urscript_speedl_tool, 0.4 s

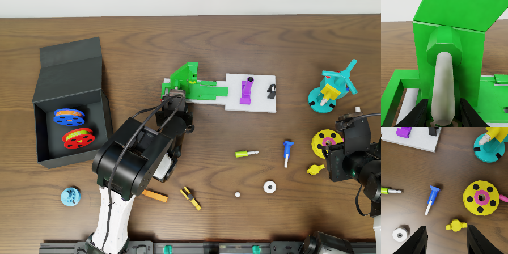R 310 704 192, -11 82 56, 98 0 19, 33. L -53 862 395, 6 26 96, 100 0 -6, 24. Camera 915, -2 94 33, 100 2 0

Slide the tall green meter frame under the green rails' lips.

speedl(in_tool([0.000, 0.000, 0.000, 0.00, 0.00, 0.00]), a=5) # right
rq_move(162) # right
speedl(in_tool([-0.001, 0.001, 0.000, 0.01, 0.00, 0.00]), a=5) # left
rq_move(153) # left
